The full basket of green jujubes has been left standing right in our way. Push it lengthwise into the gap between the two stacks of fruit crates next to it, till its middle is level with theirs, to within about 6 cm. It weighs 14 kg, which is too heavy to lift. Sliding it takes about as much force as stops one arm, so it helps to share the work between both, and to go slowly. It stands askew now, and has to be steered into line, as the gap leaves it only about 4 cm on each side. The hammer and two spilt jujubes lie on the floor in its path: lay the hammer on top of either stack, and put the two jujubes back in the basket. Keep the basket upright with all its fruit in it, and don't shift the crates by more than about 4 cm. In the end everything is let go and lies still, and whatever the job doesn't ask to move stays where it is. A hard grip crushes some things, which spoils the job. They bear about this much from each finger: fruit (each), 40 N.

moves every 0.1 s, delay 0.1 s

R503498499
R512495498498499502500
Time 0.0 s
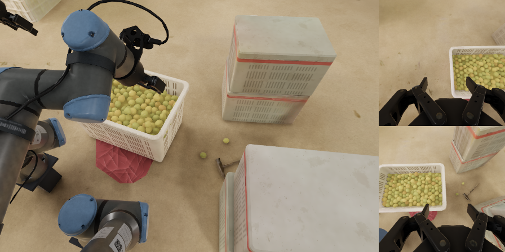C554 R465629377519588543592498462087 L345628448517588544593500464088

R524489496497498504500
R533486495498497506500
R534486494499497505500
R525490496500498504500
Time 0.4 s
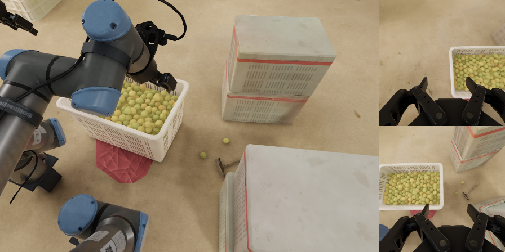C554 R474626375514590541593502464087 L345628448517588544593500464088

R512494498
R503498500
hold
hold
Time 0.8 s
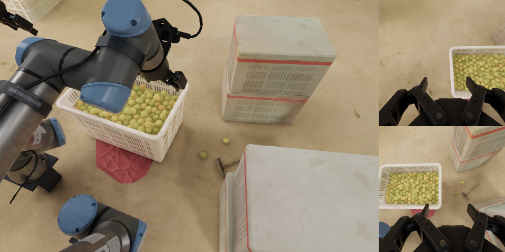C554 R479624375511591541594504465087 L345628448517588544593500464088

hold
R503502503
R510511511498498499500
R522525522496495498500
R534542531493492497500
R544558536492490496500
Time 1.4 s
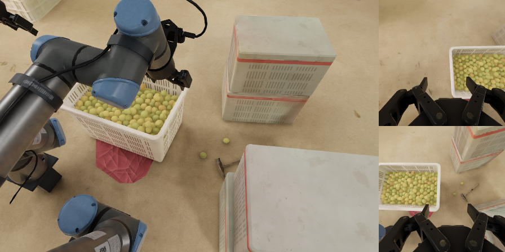C554 R484630380511592538595502469087 L345628448517588544593500464088

R552574538491487496500
R559589534490485497500
R563603527489484498500
R563615517489484499500
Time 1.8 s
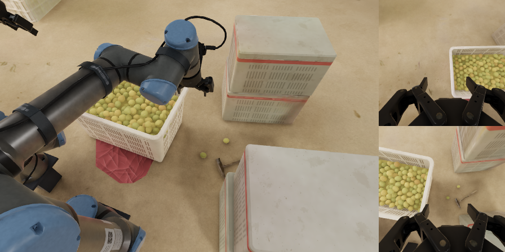C554 R503657394510595529599494486087 L345628448517588544593500464088

R560624506490483500500
R555628493490483501500
R547629482491483501500
R538624473492484502500
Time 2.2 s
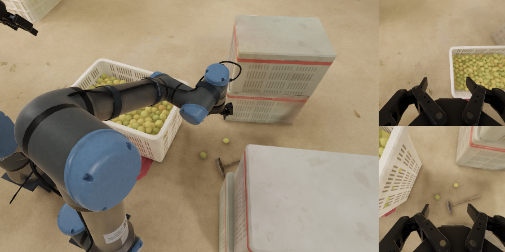C554 R525702396505598518599493508087 L345628448517588544593500464088

R528615467493485503500
R519601465494487503500
R511584467495489503500
R506563472497492503500
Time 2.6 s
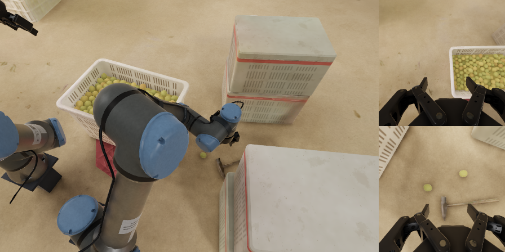C554 R535743385500599510596497527087 L345628448517588544593500464088

R502538482498495502500
R501517492
R500505498
hold
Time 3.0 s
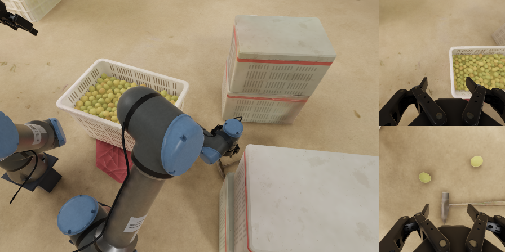C554 R536756379497600508595500533087 L345628448517588544593500464088

hold
hold
R499506500500500500472
R499510500500499500472
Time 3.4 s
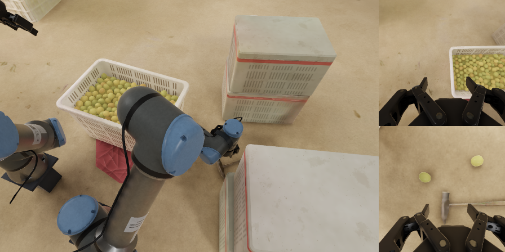C554 R536756379497600508595500533086 L345628448517588544593500464088

R499513500500499500474
R498513500500499500489
R499512501
R498510501
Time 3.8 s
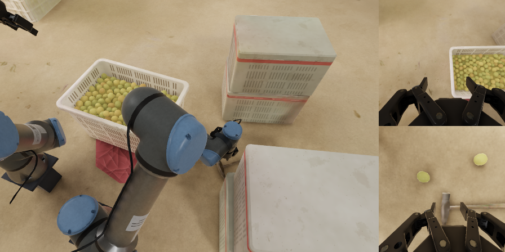C554 R536760379497600508594500533059 L345628448517588544593500464088

R499508501
R499507501
R499507501
R499506501500499500500
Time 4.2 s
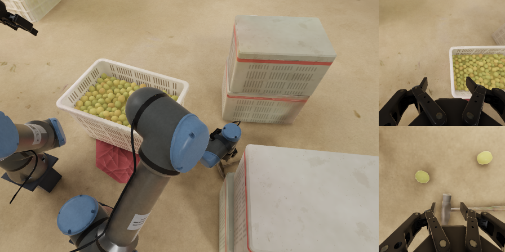C554 R536763379497600508594500533059 L345628448517588544593500464088

R499506501
R499506501
R499505501
R499504501
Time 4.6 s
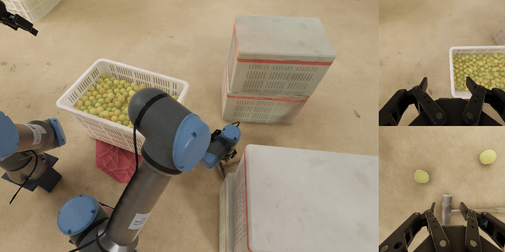C554 R536766379497600508594500534059 L345628448517588544593500464088

R499504501
R499504501
R500504501
R500503501
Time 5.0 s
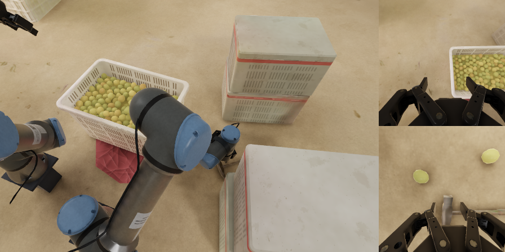C554 R536767379497600508594500534059 L345628448517588544593500464088

R500503501
R499502501
R499503501500499500500
R499503501
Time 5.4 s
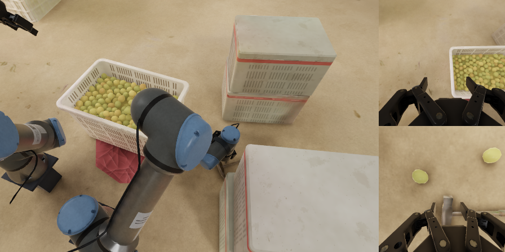C554 R536768379497600508594500534059 L345628448517588544593500464088

R499503500
R500502501
R500503501
R500503501
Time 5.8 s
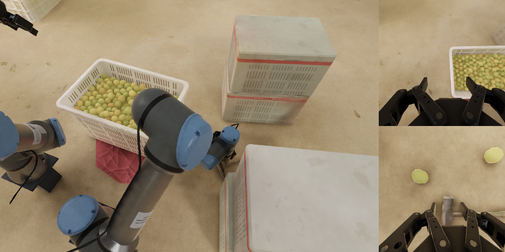C554 R536769379497600508594500535059 L345628448517588544593500464088

R499503501
hold
hold
hold
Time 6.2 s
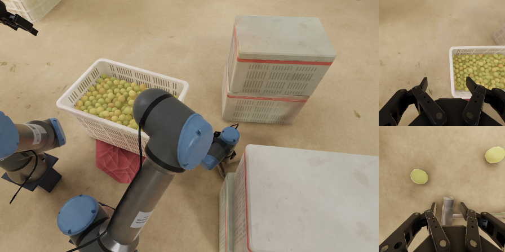C554 R536770379497600508594500535059 L345628448517588544593500464088

hold
R500500500500500500460
R500500500500500500460
R500500500500500500460
R500501499500500500460
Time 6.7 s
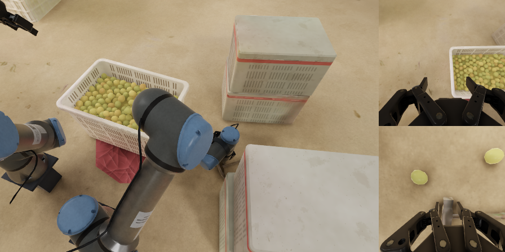C554 R536769379497600508594500535035 L345628448517588544593500464088

R500500500500500500472
R500500500500500500475
R500498500500500500475
R500498500500500500475
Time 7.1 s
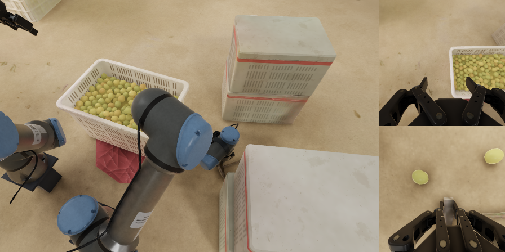C554 R535769379497600508594500535024 L345628448517588544593500464088

hold
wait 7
R500494501
R500488501
R500484500
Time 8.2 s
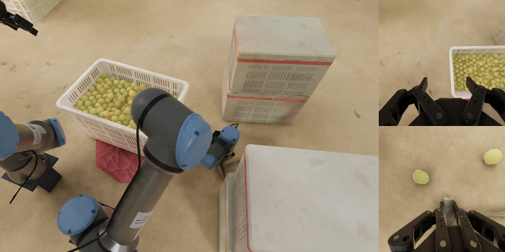C554 R535767379497600508594500535024 L345628448517588544593500464088

R500484500
R500484500
R501489500
R500496500
